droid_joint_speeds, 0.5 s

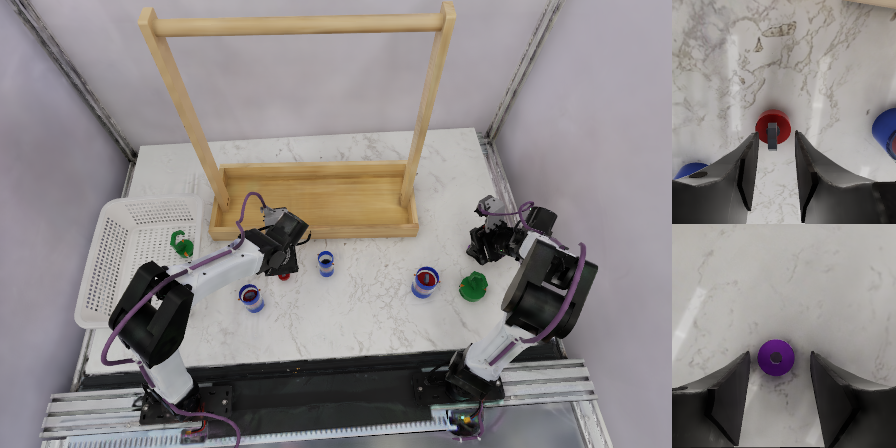R joints -35 103 54 -17 -39 -55, 345 -432 24, 62 36 -70, 49 -87 -1, 49. L joints -40 105 68 -33 -18 -41, 309 89 41, 44 4 -90, 8 -100 0, 28. Camera -105 -36 965, 50 -2 -87, -6 -100 -1

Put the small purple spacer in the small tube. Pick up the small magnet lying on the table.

[0.00, 0.00, 0.00, 0.00, 0.00, 0.00, 0.42, 0.00, 0.01, 0.02, -0.02, 0.01, 0.00, 0.66]
